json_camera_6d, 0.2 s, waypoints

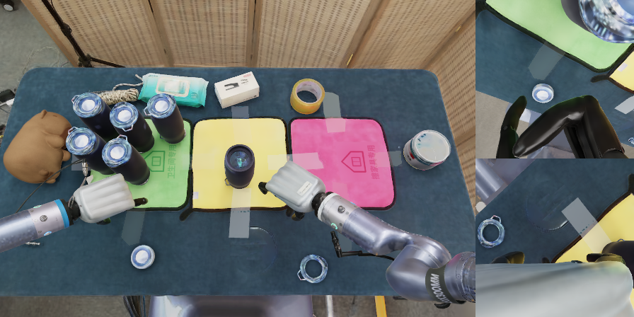R 99 103 702, -16 55 82, -75 -61 26, 77, tips -11 84 131, -20 147 143, -27 81 91, -40 84 74, -56 80 64. L -270 123 731, 12 56 82, 87 -45 18, 79, tips 21 79 134, 33 144 144, 34 79 85, 49 83 74, 61 81 59. Camera 865, 0 -35 -94
{"right": {"position": [0.099, 0.103, 0.702], "rotation": [-0.646, 0.569, -0.509, -0.746, -0.612, 0.263], "gripper": 0.077, "thumb": [-0.011, 0.084, 0.131], "index": [-0.020, 0.147, 0.143], "middle": [-0.027, 0.081, 0.091], "ring": [-0.040, 0.084, 0.074], "little": [-0.056, 0.080, 0.064]}, "left": {"position": [-0.270, 0.123, 0.731], "rotation": [-0.472, -0.689, 0.549, 0.873, -0.454, 0.181], "gripper": 0.079, "thumb": [0.021, 0.079, 0.134], "index": [0.033, 0.144, 0.144], "middle": [0.034, 0.079, 0.085], "ring": [0.049, 0.083, 0.074], "little": [0.061, 0.081, 0.059]}}

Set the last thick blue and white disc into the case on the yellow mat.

{"right": {"position": [0.113, 0.128, 0.713], "rotation": [-0.609, 0.577, -0.544, -0.775, -0.579, 0.253], "gripper": 0.084, "thumb": [-0.010, 0.085, 0.130], "index": [-0.020, 0.147, 0.143], "middle": [-0.027, 0.081, 0.091], "ring": [-0.040, 0.084, 0.074], "little": [-0.056, 0.080, 0.064]}, "left": {"position": [-0.266, 0.152, 0.743], "rotation": [-0.445, -0.689, 0.572, 0.885, -0.434, 0.166], "gripper": 0.078, "thumb": [0.021, 0.080, 0.133], "index": [0.033, 0.144, 0.144], "middle": [0.034, 0.079, 0.085], "ring": [0.049, 0.083, 0.074], "little": [0.061, 0.081, 0.059]}}
